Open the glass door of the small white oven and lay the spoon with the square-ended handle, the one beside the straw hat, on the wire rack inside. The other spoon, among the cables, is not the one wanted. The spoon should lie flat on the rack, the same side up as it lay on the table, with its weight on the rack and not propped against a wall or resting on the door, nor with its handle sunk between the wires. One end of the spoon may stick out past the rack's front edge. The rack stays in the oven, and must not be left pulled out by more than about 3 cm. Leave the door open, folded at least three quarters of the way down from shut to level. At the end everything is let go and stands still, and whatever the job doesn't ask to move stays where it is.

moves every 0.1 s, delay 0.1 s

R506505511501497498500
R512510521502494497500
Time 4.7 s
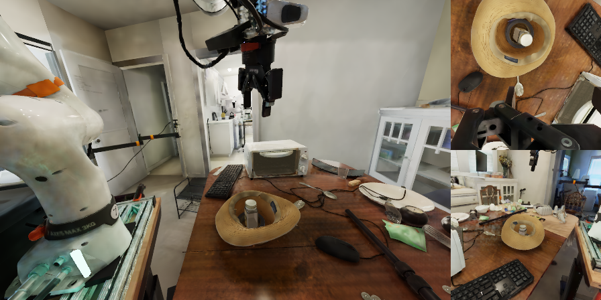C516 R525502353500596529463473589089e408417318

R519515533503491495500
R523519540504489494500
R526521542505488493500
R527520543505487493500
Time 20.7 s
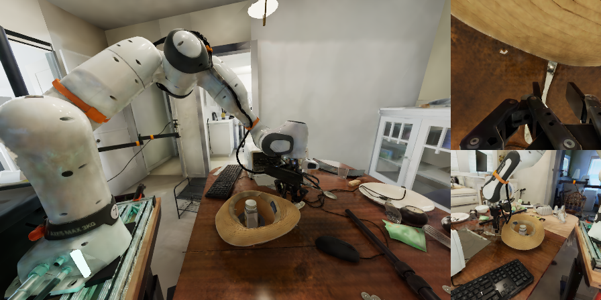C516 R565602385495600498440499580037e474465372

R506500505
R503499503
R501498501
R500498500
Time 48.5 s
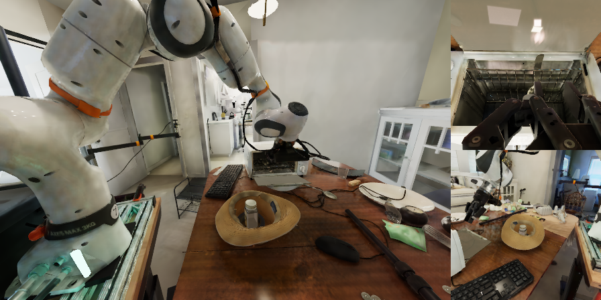C516 R566568433501577564400500502033e481453345

R502502500
hold
hold
hold
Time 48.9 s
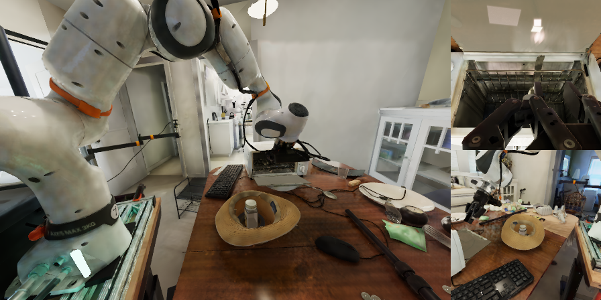C516 R566569433501577564400499502033e481453345

hold
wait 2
R499509508499500497500
R499517516499500494500
R500527526499500491500
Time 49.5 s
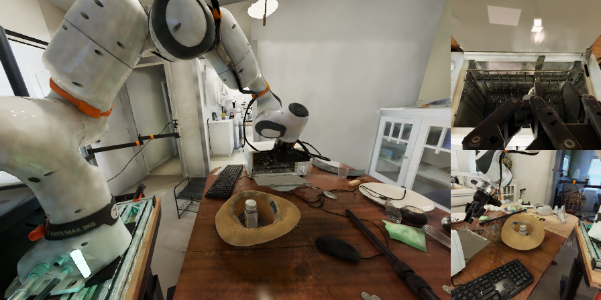C516 R566570434501577564400501501033e482455346

R501534534499501488500
R502531531499502489500
R504532532499502488505
R506530530500502488505
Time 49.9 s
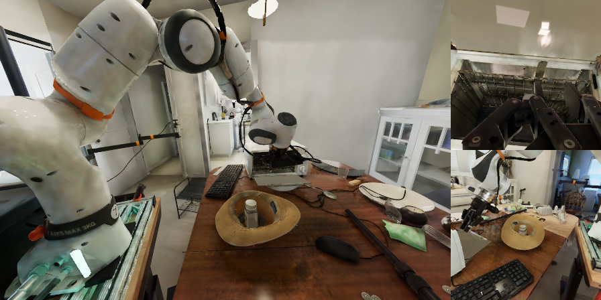C516 R565578441507577563400509500033e483459350

R508526528500502489500
R507524524500503491500
R508520520500503493500
R507516517501503494500
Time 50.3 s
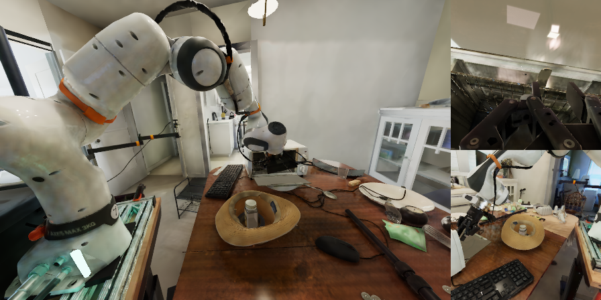C516 R564587449514577563402518500038e486468354

R507512515501502495500
R507509512501502495500
R507507510500502496500
R506506509500503497500
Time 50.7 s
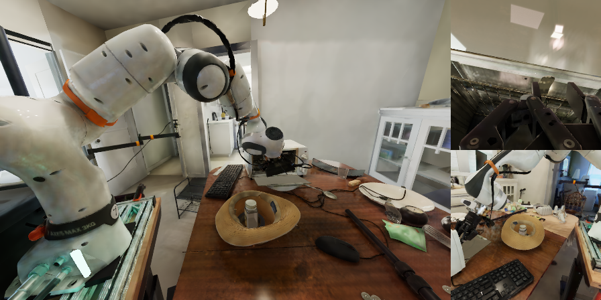C516 R565591451515576563402520500038e487472356

R505506509500503497500
R504507508500503497500
R504507508500502497500
R504505506500502497500
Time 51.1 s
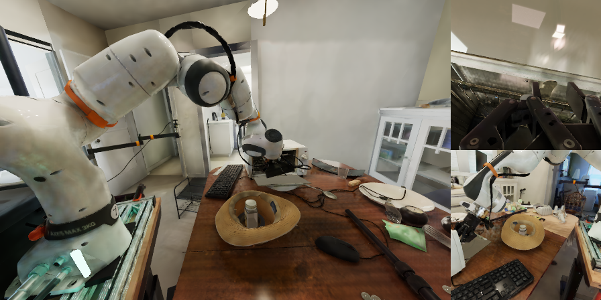C516 R565593453516576563402520500038e487475357

R504502505500502497500
R504500504500502498500
R503498504500502498500
R503498504500502498500
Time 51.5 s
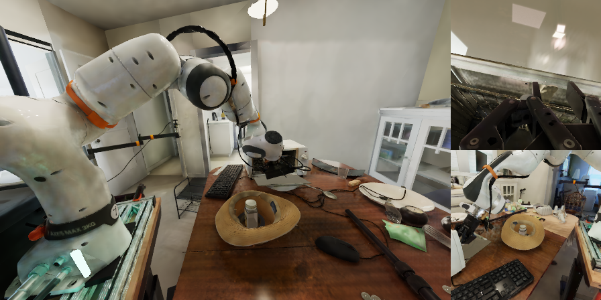C516 R566594454516576563402521501038e487476358

R502499503
R500500502
hold
hold
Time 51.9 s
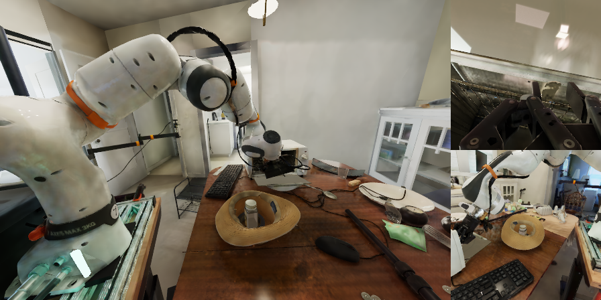C516 R566594455518575563403522502038e487477358

hold
hold
hold
R500499500500500500462
R500499500500500500462
